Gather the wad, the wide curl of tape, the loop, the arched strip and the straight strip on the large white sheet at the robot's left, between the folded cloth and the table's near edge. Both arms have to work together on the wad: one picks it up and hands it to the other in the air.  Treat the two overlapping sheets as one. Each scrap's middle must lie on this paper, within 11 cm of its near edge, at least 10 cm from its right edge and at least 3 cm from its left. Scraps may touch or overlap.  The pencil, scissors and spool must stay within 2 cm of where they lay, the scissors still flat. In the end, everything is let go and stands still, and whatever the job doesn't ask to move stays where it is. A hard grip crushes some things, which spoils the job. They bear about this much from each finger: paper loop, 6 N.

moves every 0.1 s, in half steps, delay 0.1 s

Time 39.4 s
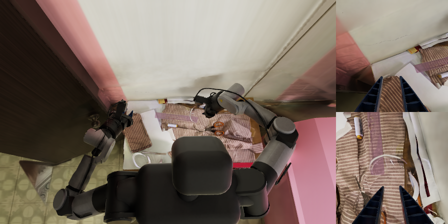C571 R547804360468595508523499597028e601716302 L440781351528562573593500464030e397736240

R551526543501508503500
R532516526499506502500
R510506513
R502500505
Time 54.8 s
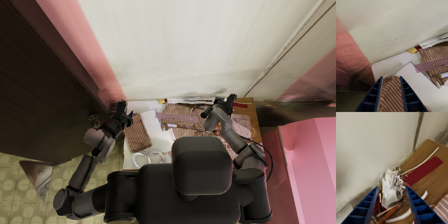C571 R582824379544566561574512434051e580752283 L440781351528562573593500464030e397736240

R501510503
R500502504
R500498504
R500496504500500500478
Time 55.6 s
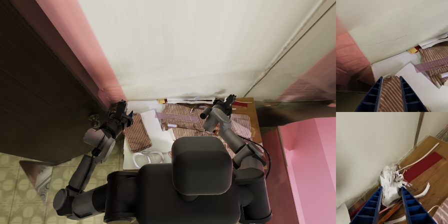C571 R582825379544566561574512434034e579752284 L440781351528562573593500464030e397736240

hold
R502498501500500500506
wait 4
R500496500
R500490500
R500486500
R503486499
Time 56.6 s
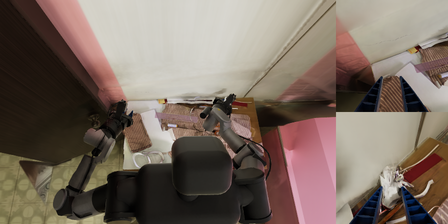C571 R581823379544566561574511434034e580752284 L440781351528562573593500464030e397736240

R501488498
R501490498
R500494500
hold
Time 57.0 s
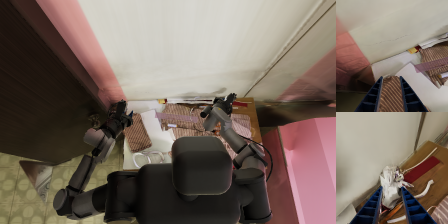C571 R581821379544566561574512434034e581752283 L440781351528562573593500464030e397736240

hold
hold
R502486496
R501472492
R495458487502496501500
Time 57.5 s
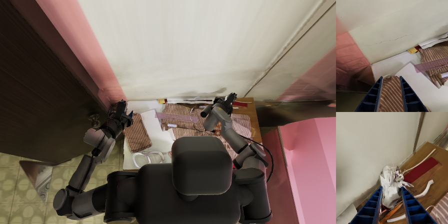C571 R582818379544566561574511434034e583751282 L440781351528562573593500464030e397736240

R487452484502492501500
R454454470506472502500
R424458460508454501500
R405468443508440501500 L512502496497502492515
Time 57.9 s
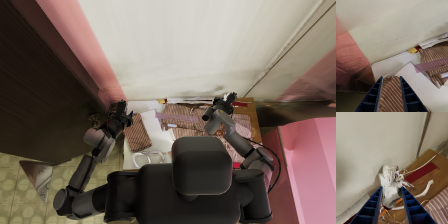C571 R573808373531564571585514450034e592750275 L440781351528562573593500464030e397736240

R396470437510434502500 L525506493491504485515
R402480433510432502500e566476436 L549514486481506473508
R403488436510432502500e559470447 L573518481473510461500
R410492434510432502500 L591522475467512449500
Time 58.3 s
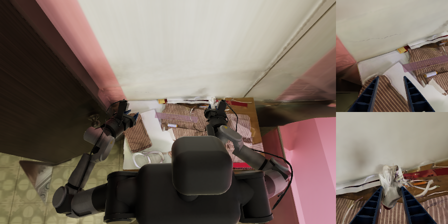C571 R551802362491557582598518498034e605746265 L451783348545563563589476461044e397737244

R410494436511432500500 L595522475464512446500
R415498439511432500500 L598524474464512446500
R413498438511432500500 L602522473463512443500
R418498442511432500500 L602522473463512443500
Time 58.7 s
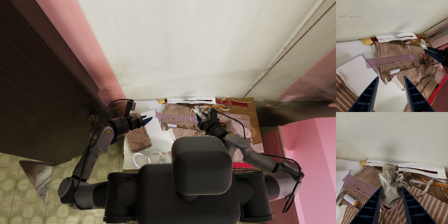C571 R531801349451550571586518547033e613738263 L472788342574553541567434466044e402742252

R414496442513432501500 L601522475463514443500
R421496450513438501500 L594520476466512447500e578558541
R425496451511442500500 L589518479468510452500e582550538
R448496468507458499500 L563512485477508467500
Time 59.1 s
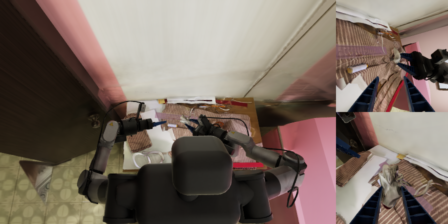C571 R514799337422544545556514582033e614733271 L491792336593529523533408482044e414752259

R468498482505474498500 L540506493485504479500
R487500495503488499500 L516502498493502491500
R496502498 L505502498
hold
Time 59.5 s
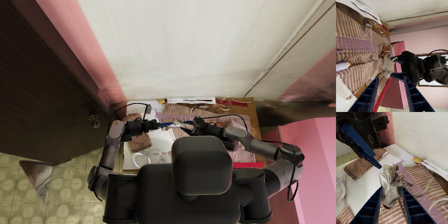C571 R510799335418544537546512588033e613731277 L496793335596522519524404487044e421756263

hold
hold
L512504503
L522506505
L539510505
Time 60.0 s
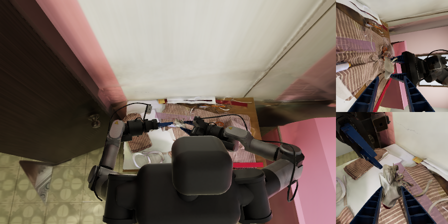C571 R510799335418544537546512588033e613732277 L498793335596522519524404487044e422756264

L544512508
L541510506
L532508507
L518506503500498500463
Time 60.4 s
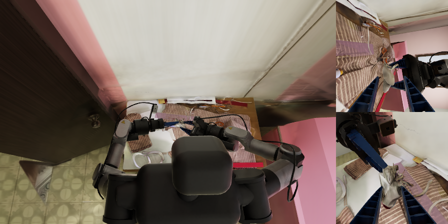C571 R510799335418544537546512588033e613732277 L506795337596522519524404487044e426757265

L506502500500500500463
L501502498500500500476
hold
hold
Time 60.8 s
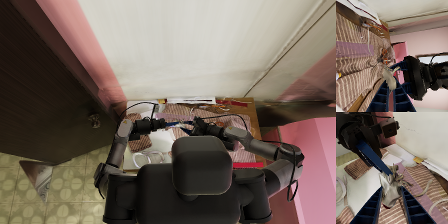C571 R510799335418544537546512588033e613732277 L506796337596522520525404487006e427758266

hold
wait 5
R500500500500500500529
R500500500500500500529
R500498500500500500518
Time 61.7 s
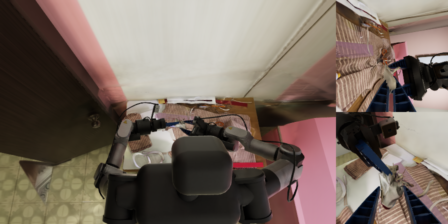C571 R510799335418544537546512588058e613732277 L507795337596521520524404487005e427758266

hold
hold
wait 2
R508492497
R514484493
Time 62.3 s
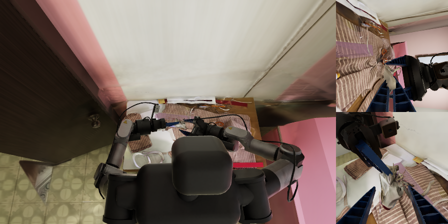C571 R510799335418544537546512588061e614730276 L507795337596521520524404487005e426758265

R532466485 L486500492
R547452481 L474500485499500502500
R557446478 L441502465496498505500
R553446477 L419502449492498508500
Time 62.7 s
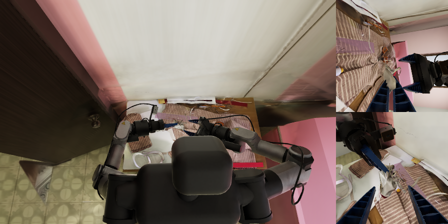C571 R519790331418544537546511588061e620723272 L501795333595523519525404488005e422756261

R540460482 L396506437492498510500
R524476488 L391504435492498510500
R511490494 L385506433489496511500
R503496497 L385504433489498511500
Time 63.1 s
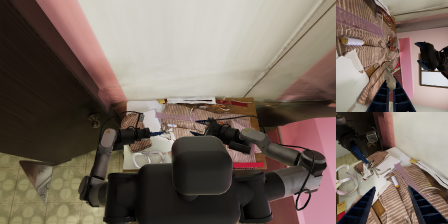C571 R524784329418544537546512588061e624716268 L480796320593530519532405494005e411751249

L382504436491498511500
L383506438491498511500
L384506436491496511500
L383506438491496511500
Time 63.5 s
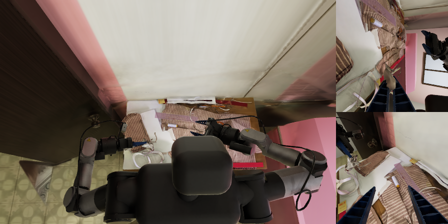C571 R524784328418544537546512588061e625716267 L456797307591538518539408500005e401741240

L381506437489496511500
L383508438489496511500e461442490
L406540439492498510500e474464504
L427572435492500508500
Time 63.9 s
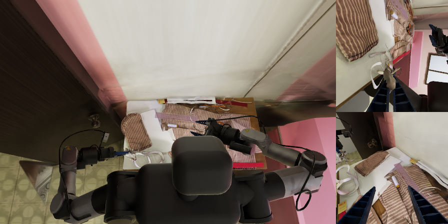C571 R524784328418544537546512588061e625716267 L434800294587546517545411506005e396735237

L473578456
L507572479
L528552496e511520520
L533534503e504506512
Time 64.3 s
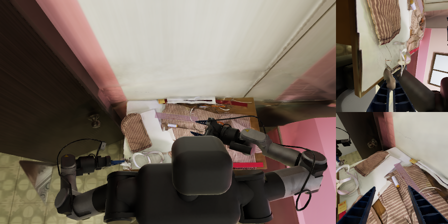C571 R524784328418544537546512588061e625716267 L433815287587546516546411508005e398738240

L531522504
L530516506
L519508506
L507502503
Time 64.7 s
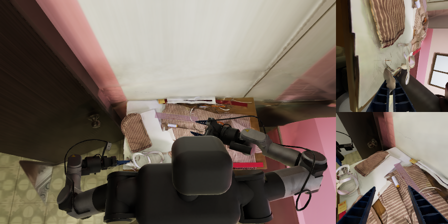C571 R524784328418544537546512588061e625716267 L438818288587547516546412508005e399739241

hold
hold
L501500503500500500534
L501500503500500500534
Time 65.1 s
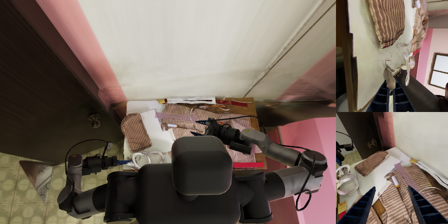C571 R524784328418544537546512588061e625716267 L438818288587547516546412508016e399739241

L501500503500500500522
hold
hold
hold
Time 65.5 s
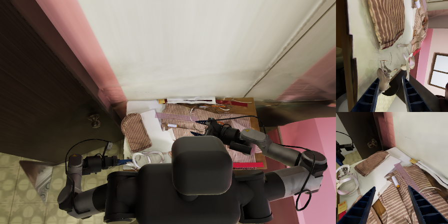C571 R524784328418544537546512588061e625716267 L438818288587547516546412508038e399739242

hold
L484500496
L468500493
L456490492
L450476494
L460440496
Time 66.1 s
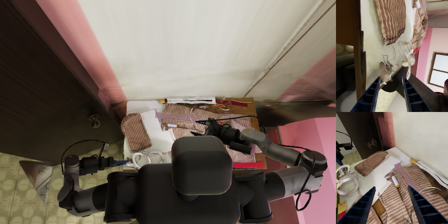C571 R524784328418544537546512588061e625716267 L431816286587546515546411508038e397736242

L475410498e450416464
L483424493e458420472
L489454485
L497480492
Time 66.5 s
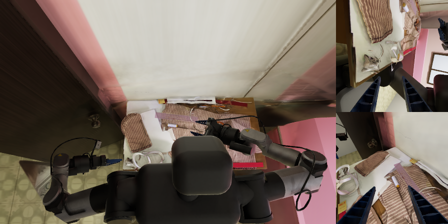C571 R524784328418544537546512588061e625716267 L427802287587547516546412508038e391727239

L496492498
hold
hold
hold
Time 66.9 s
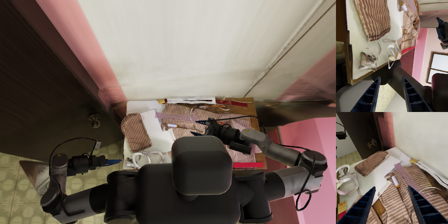C571 R524784328418544537546512588061e625716267 L427801286587547516546412508038e390724238

hold
hold
hold
hold
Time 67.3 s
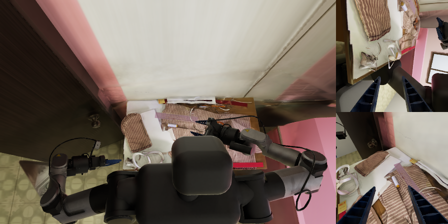C571 R524784328418544537546512588061e625716267 L427801286587547516546412508038e390724238

hold
hold
hold
hold
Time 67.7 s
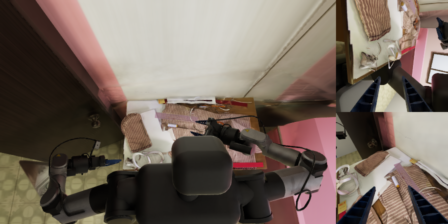C571 R524784328418544537546512588061e625716267 L427801286587547516546412508038e390724238

hold
hold
hold
hold
